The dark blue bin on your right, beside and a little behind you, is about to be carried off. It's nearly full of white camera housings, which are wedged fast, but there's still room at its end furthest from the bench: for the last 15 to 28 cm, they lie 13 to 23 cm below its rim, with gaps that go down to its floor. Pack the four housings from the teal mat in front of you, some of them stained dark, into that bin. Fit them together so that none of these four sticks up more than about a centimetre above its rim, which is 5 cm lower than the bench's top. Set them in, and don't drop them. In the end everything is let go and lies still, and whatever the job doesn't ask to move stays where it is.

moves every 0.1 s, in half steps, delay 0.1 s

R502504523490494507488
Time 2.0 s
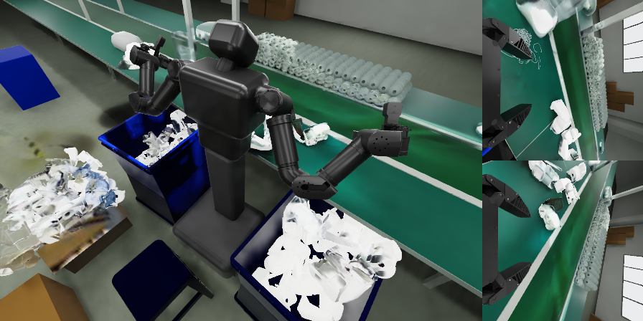C547 R635658434506558581600500492094e560659369 L412660589572557539547500412095e385665495

R507510546481490511488
R503516581466482517490
R501524604457478521500e625376506
R482526620452472512500e629364529
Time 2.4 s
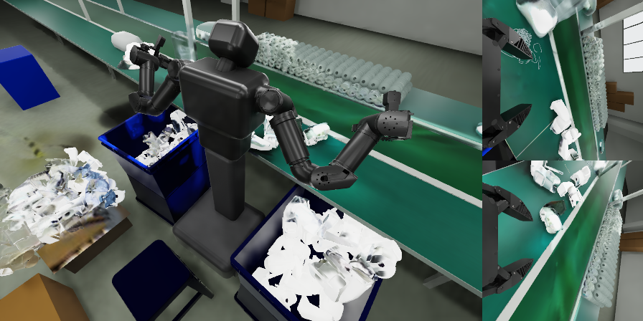C547 R636660447493571570600509500082e573649370 L412660589572557539547500412095e385665495

R467534616450472506500
R449532607458474500500
R442526592466476494500
R445522566476482492500
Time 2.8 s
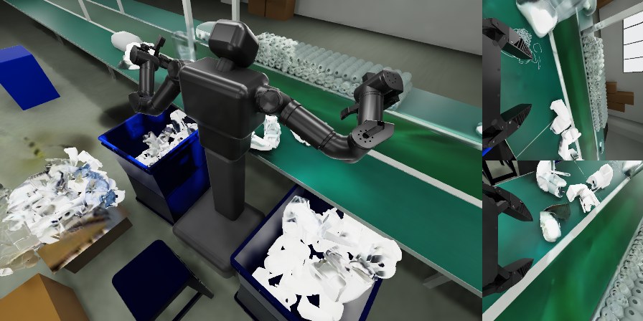C547 R626667473479589540597515517082e596621381 L412660589572557539547500412095e385665495

R457516545484488490500
R459514535487490491500
R459512531487490491500
R448516534488492488500
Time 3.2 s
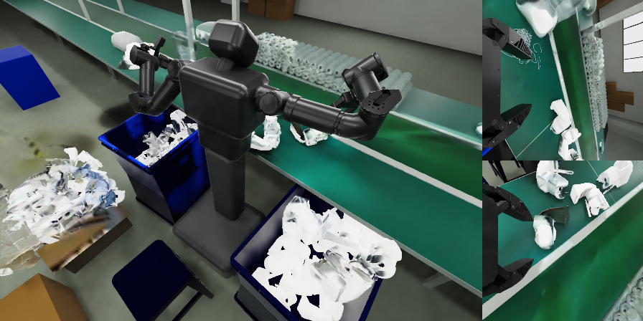C547 R618669480482594530597511522082e602607390 L412660589572557539547500412095e385665495

R438524537485492487500
R432524533483492484500
R431526531485494483500
R431526527486498485500
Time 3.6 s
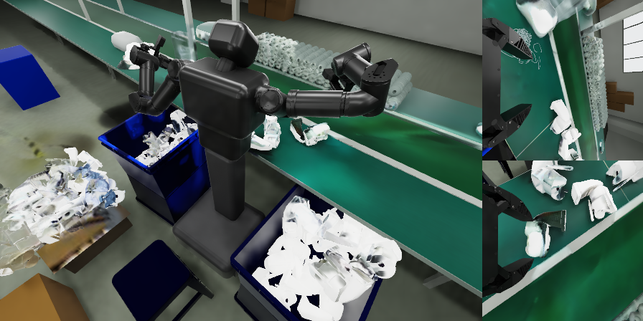C547 R603674489492598519597503526082e604591406 L412660589572557539547500412095e385665495

R432528524486502485500
R434528521487506482500e486442596
R432530520486508480500e475440601
R439534512488508479500
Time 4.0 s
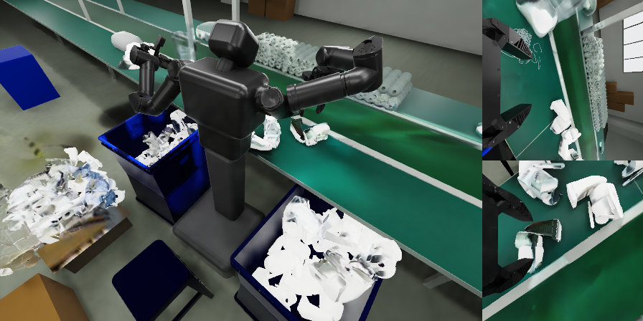C547 R590679493504599511597494522082e603582422 L412660589572557539547500412095e385665495

R440540509489508481500
R456542501491508486500
R474540501495504489500
R490524498
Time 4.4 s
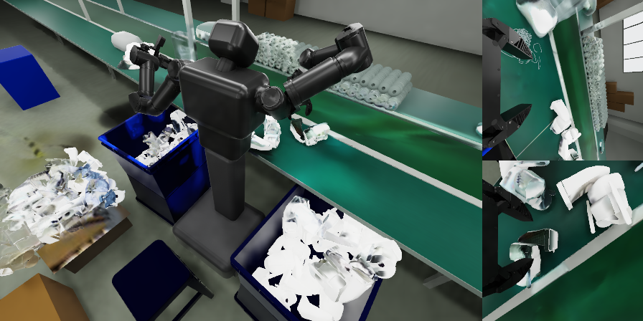C547 R580686496516599504597483517082e598576439 L412660589572557539547500412095e385665495

R496508495
hold
hold
R502522499
R505544497
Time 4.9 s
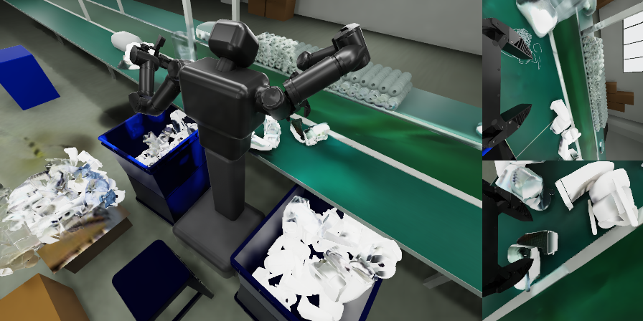C547 R579689496518598504597482517082e598577442 L412660589572557539547500412095e385665495

R508562494
R510568497498498501500
R510564497
R508558498
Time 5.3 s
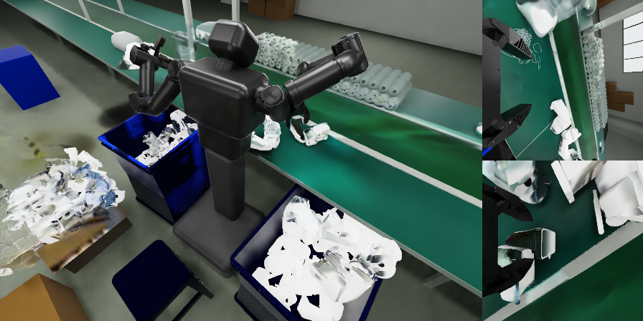C547 R581701495518598504597482518082e600583445 L412660589572557539547500412095e385665495

R504540500
R502526499
R501512502
R500506500
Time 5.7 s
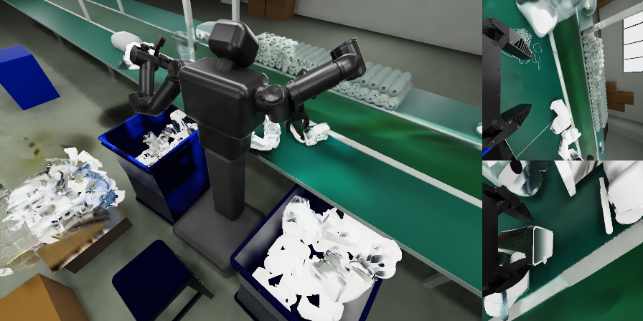C547 R582708495518598503597482518082e601588448 L412660589572557539547500412095e385665495

hold
hold
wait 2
R500500500500500500460
R500500500500500500460
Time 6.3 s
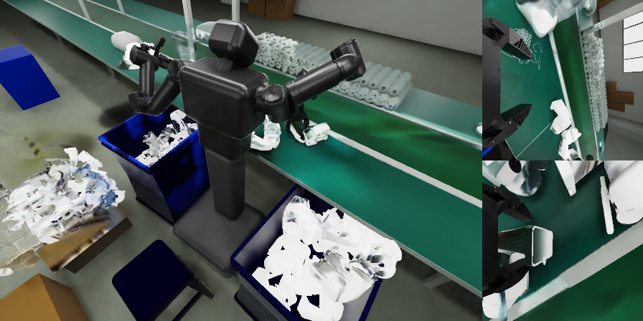C547 R582708495517598503597482518079e601588448 L412660589572557539547500412095e385665495

R500500500500500500460
R500500500500500500460
R500500500500500500460
R500500500500500500460
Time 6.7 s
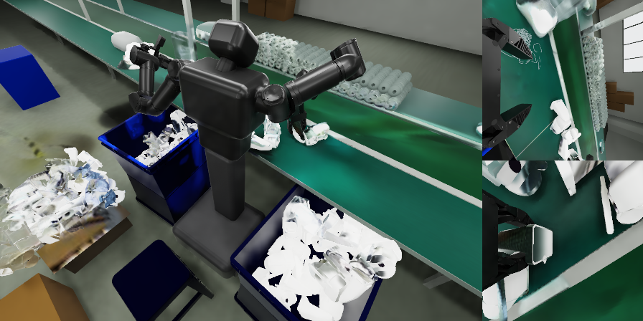C547 R582708495517598503597482518050e601588448 L412660589572557539547500412095e385665495

R500500500500500500460
R502474499
R503450496
R517442485499506498490
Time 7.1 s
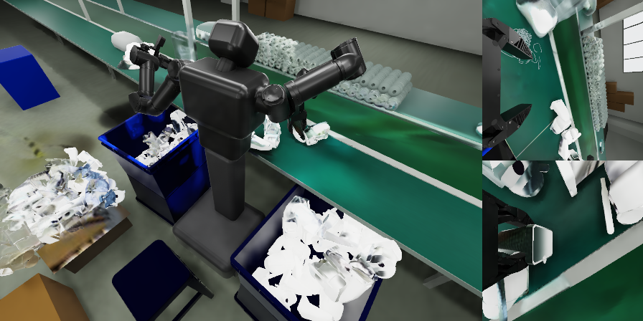C547 R582706495517598502597483518050e601586446 L412660589572557539547500412095e385665495

R527446469496510495490
R551468435489518492490
R566486411487524491490
R567496385483530493490
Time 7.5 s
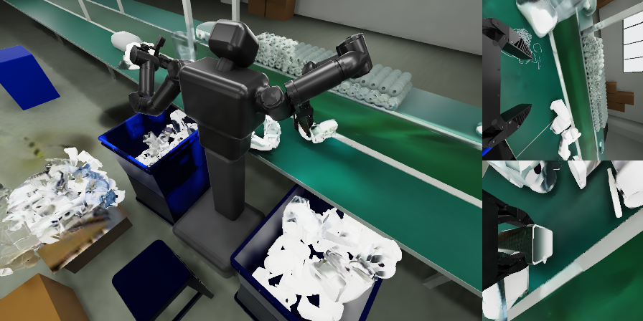C547 R590697485521598495598480509050e601581438 L412660589572557539547500412095e385665495

R562496376481534493490
R554496372480534494490
R547496368482536495490
R540494367485538496490
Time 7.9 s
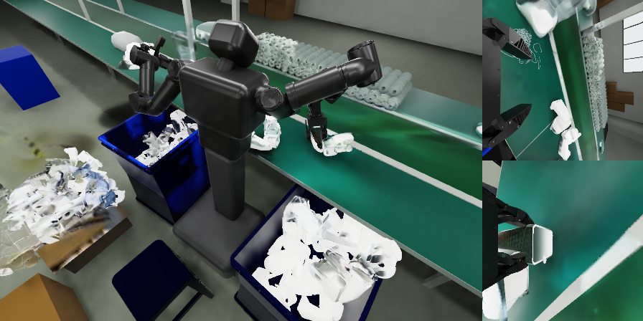C547 R602697459522595477596475489051e603582422 L412660589572557539547500412095e385665495

R530496364487538500490
R522496367489536501490
R517496370489536501490e473488417
R512494372492534502490e462470432
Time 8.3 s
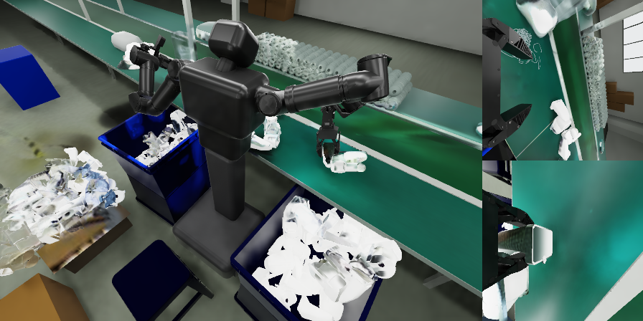C547 R608697431514592462590473466051e601583403 L412660589572557539547500412095e385665495

R510494369495532503490
R502496366499530503490
R495496360500530504490
R484496361504528509490
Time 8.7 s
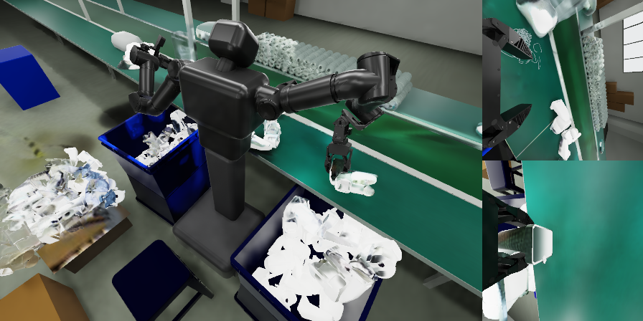C547 R609696404502591458581474448051e592576390 L412660589572557539547500412095e385665495

R478498362505526511490e442462457
R469498362507522510490e439464461
R463500364511518510490
R449500371517516512490
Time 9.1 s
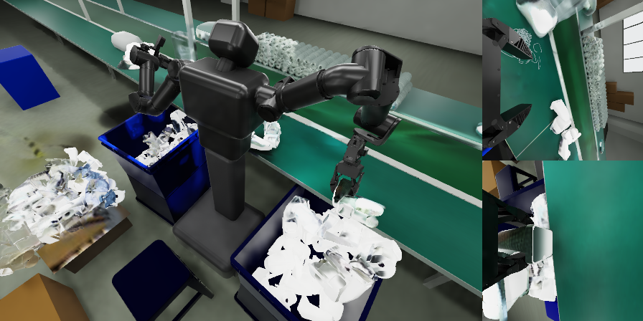C547 R605696375489593464573483434051e580569380 L412660589572557539547500412095e385665495

R443502377519514511490
R434504377520512510490
R426506378524510508490e442490472
R414504382525508506490e440496469
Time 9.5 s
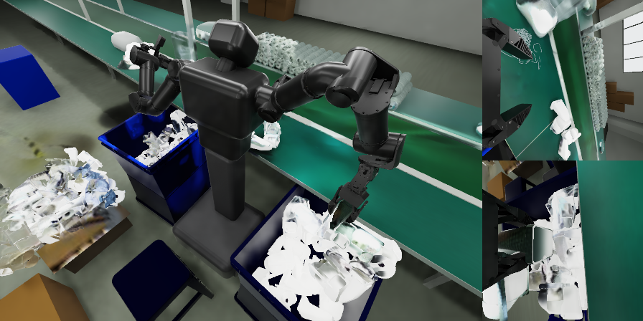C547 R593697351480596481569500428050e565566372 L412660589572557539547500412095e385665495

R406502383525506506490
R401506392528504502490
R398508398530504497490
R400510413526504494490
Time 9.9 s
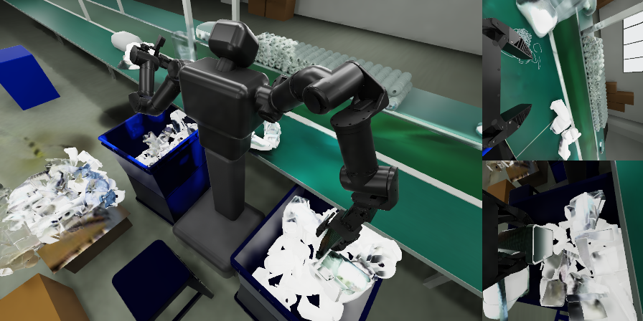C547 R572698327477597504568519430050e551570363 L412660589572557539547500412095e385665495

R406514425523504493490
R437520453515502495490
R460524468509502496490
R487516491505500497490
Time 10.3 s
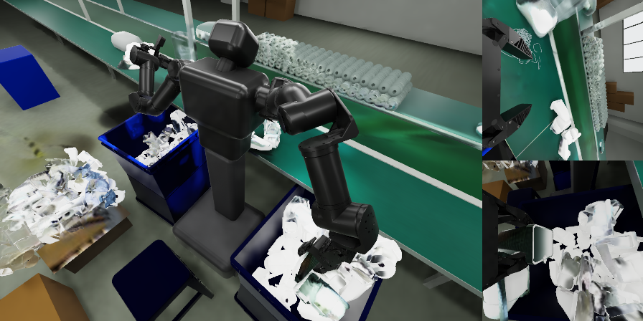C547 R558701316481597517569526432050e539578356 L412660589572557539547500412095e385665495

R496506495
hold
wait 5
R499526494
R497550488500502500490
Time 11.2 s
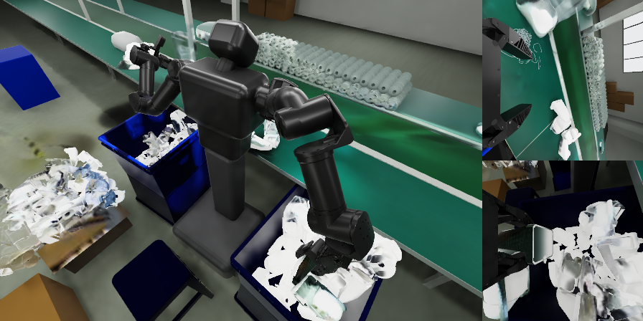C547 R557702315481597517568525432050e538581354 L412660589572557539547500412095e385665495

R497584493
R497604495
R499604503
R499594503
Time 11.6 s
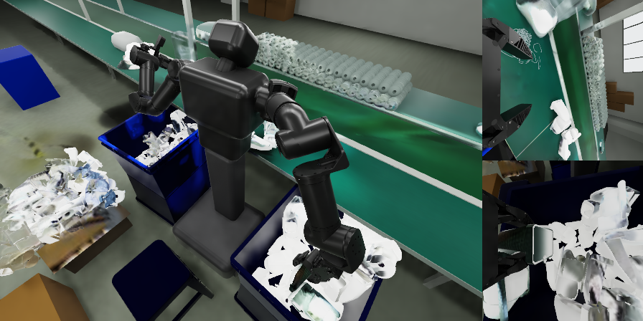C547 R557719314481597517568525431050e539594350 L412660589572557539547500412095e385665495

R500576500
R500562500
R499556498
R500556500
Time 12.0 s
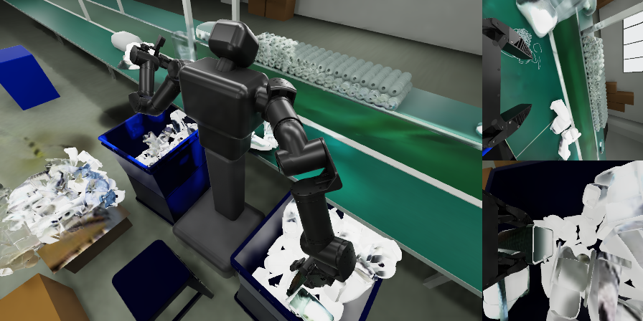C547 R557734314481597517568525431050e540607347 L412660589572557539547500412095e385665495

R504556498
R505558496
R505554493e491566504
R507550492e490566507
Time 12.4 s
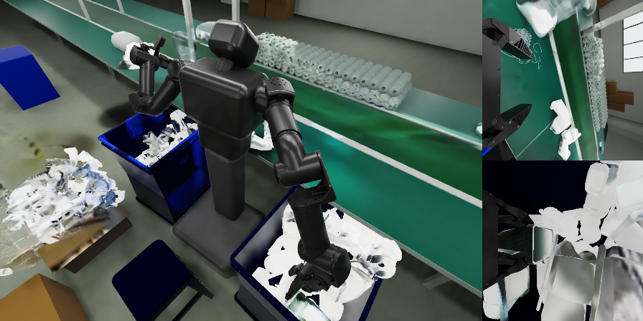C547 R557747312480597517568526432050e540620348 L412660589572557539547500412095e385665495

R508538494
R505528496
R500520496
R501516497
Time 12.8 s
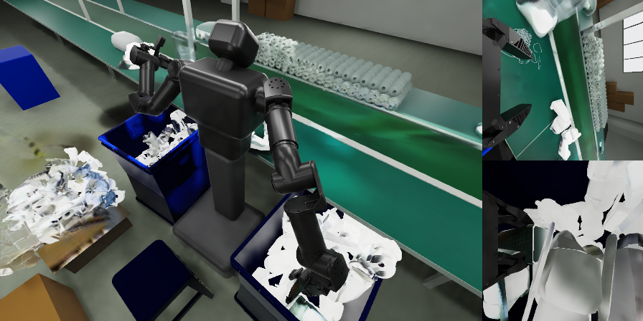C547 R559752311481597517568525431050e540629349 L412660589572557539547500412095e385665495

R501514497
R502512499
R500508500e490512503
Re489506501
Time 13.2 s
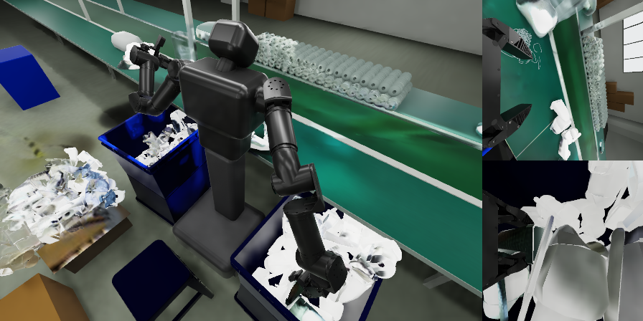C547 R559755311481597517568525431050e540632350 L412660589572557539547500412095e385665495

hold
hold
hold
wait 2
R500500500500500500524
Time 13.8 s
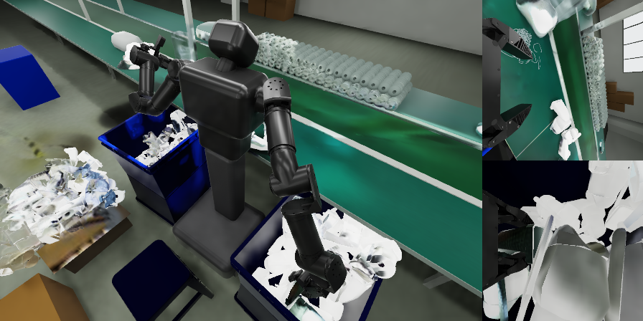C547 R559755311481597517568525431050e539633350 L412660589572557539547500412095e385665495

R500500500500500500524
R500500500500500500521
R500500500500500500509
hold
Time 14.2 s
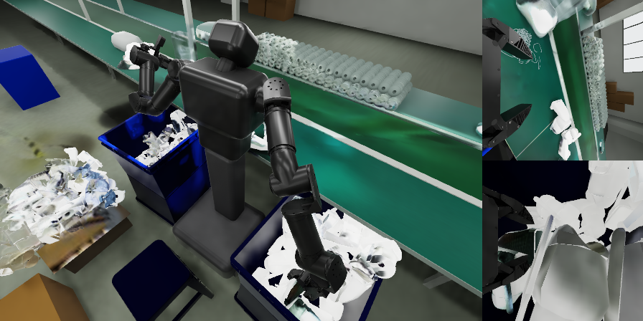C547 R559755311481597517568525431072e539633350 L412660589572557539547500412095e385665495

hold
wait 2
R502482495
R504464489
R505438482
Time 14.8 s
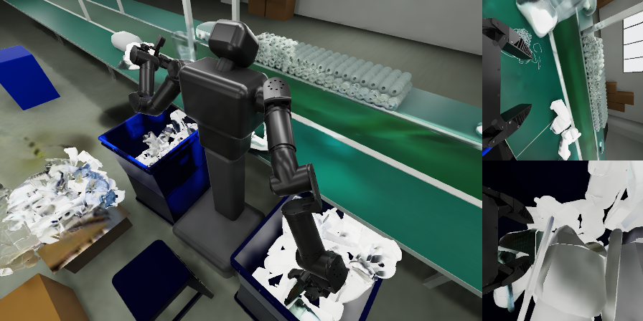C547 R559752310481597517568525431073e539629349 L412660589572557539547500412095e385665495

R507422481
R505392482
R502372490
R504376498e474390501
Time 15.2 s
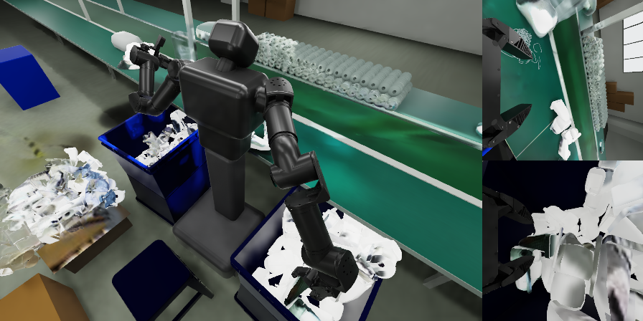C547 R561735307482597517568525431073e537616347 L412660589572557539547500412095e385665495

R508392507496498502500e477406507
R538422533496494500500
R559444554496492500500
R579460582496490500500
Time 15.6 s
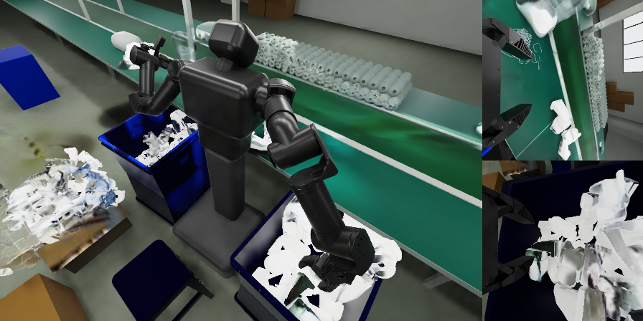C547 R567714312481597514569524431073e537595349 L412660589572557539547500412095e385665495

R586462596494490501500
R586462609493486499500
R579462613491486500500
R571462619491488500500
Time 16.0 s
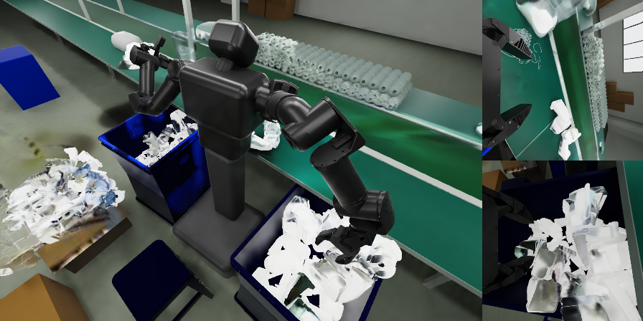C547 R582708329480598507573520434073e544584353 L412660589572557539547500412095e385665495

R565464622493486499500
R556462624492486497500
R551464629491486495500
R544464632491486495500
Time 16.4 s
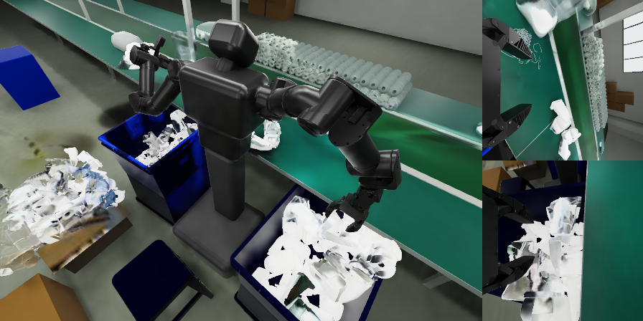C547 R595700354482598499578514438073e552576358 L412660589572557539547500412095e385665495

R538464635493484495500
R532464635492484493500
R526466636492484493500
R521470639493482490500
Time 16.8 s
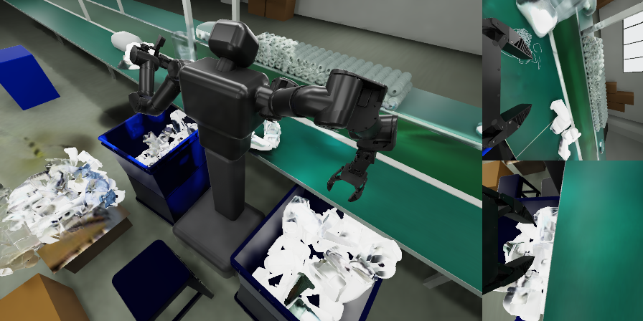C547 R602693380486599491583506444073e561576362 L412660589572557539547500412095e385665495

R519470640494482487500
R512472639497482488500e578494556
R509476633498484487500e576474574
R501482631496482487500
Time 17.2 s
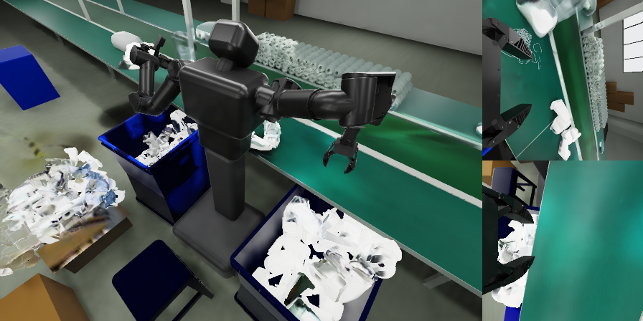C547 R604687409496599486589497454073e576579370 L412660589572557539547500412095e385665495

R496484633498480487500
R489490634502478490500
R486494631504478489500e558496592
R475498628504476494500e550492598
